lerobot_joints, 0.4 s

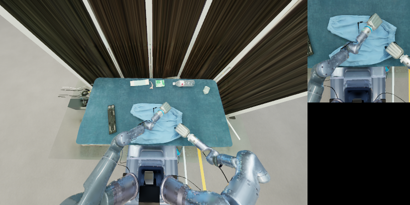R joints 28 -80 -5 -79 -104 56 -35, 298 -239 7, 2 0 -100, 53 85 1, 0, tips -13 99 106, -30 105 132, -33 76 90, -45 76 72, -61 78 61. L joints -90 -123 -24 -32 36 20 55, 471 -113 7, 0 0 -100, 65 -76 1, 0, tips -7 97 105, 9 107 133, 18 76 89, 32 78 74, 50 79 67. Camera 227 -7 858, 36 1 -93, 3 -100 0
{"right_j1.pos": 27.9, "right_j2.pos": -80.2, "right_j3.pos": -5.5, "right_j4.pos": -78.9, "right_j5.pos": -104.4, "right_j6.pos": 56.2, "right_j7.pos": -34.6, "right_grip.pos": 0, "right_thumb_x.pos": -12.9, "right_thumb_y.pos": 98.6, "right_thumb_z.pos": 105.7, "right_index_x.pos": -29.6, "right_index_y.pos": 105.3, "right_index_z.pos": 132.3, "right_middle_x.pos": -33.1, "right_middle_y.pos": 75.9, "right_middle_z.pos": 90.4, "right_ring_x.pos": -44.8, "right_ring_y.pos": 76.1, "right_ring_z.pos": 71.7, "right_little_x.pos": -60.5, "right_little_y.pos": 77.8, "right_little_z.pos": 61.5, "left_j1.pos": -90.4, "left_j2.pos": -123.4, "left_j3.pos": -24.0, "left_j4.pos": -31.6, "left_j5.pos": 36.0, "left_j6.pos": 19.8, "left_j7.pos": 55.4, "left_grip.pos": 0, "left_thumb_x.pos": -6.7, "left_thumb_y.pos": 97.0, "left_thumb_z.pos": 105.5, "left_index_x.pos": 9.3, "left_index_y.pos": 106.6, "left_index_z.pos": 133.4, "left_middle_x.pos": 17.8, "left_middle_y.pos": 75.6, "left_middle_z.pos": 89.4, "left_ring_x.pos": 32.4, "left_ring_y.pos": 78.0, "left_ring_z.pos": 73.6, "left_little_x.pos": 50.3, "left_little_y.pos": 78.5, "left_little_z.pos": 67.1}

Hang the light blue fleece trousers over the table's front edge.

{"right_j1.pos": 30.4, "right_j2.pos": -80.6, "right_j3.pos": -5.5, "right_j4.pos": -75.8, "right_j5.pos": -104.4, "right_j6.pos": 55.2, "right_j7.pos": -30.4, "right_grip.pos": 0, "right_thumb_x.pos": -13.0, "right_thumb_y.pos": 98.6, "right_thumb_z.pos": 105.9, "right_index_x.pos": -29.5, "right_index_y.pos": 105.0, "right_index_z.pos": 132.1, "right_middle_x.pos": -33.1, "right_middle_y.pos": 75.9, "right_middle_z.pos": 90.4, "right_ring_x.pos": -44.8, "right_ring_y.pos": 76.1, "right_ring_z.pos": 71.7, "right_little_x.pos": -60.5, "right_little_y.pos": 77.8, "right_little_z.pos": 61.5, "left_j1.pos": -87.1, "left_j2.pos": -121.2, "left_j3.pos": -23.1, "left_j4.pos": -35.4, "left_j5.pos": 38.5, "left_j6.pos": 20.3, "left_j7.pos": 54.6, "left_grip.pos": 0, "left_thumb_x.pos": -6.7, "left_thumb_y.pos": 97.0, "left_thumb_z.pos": 105.5, "left_index_x.pos": 9.3, "left_index_y.pos": 106.3, "left_index_z.pos": 133.2, "left_middle_x.pos": 17.8, "left_middle_y.pos": 75.6, "left_middle_z.pos": 89.4, "left_ring_x.pos": 32.4, "left_ring_y.pos": 78.0, "left_ring_z.pos": 73.6, "left_little_x.pos": 50.3, "left_little_y.pos": 78.5, "left_little_z.pos": 67.1}
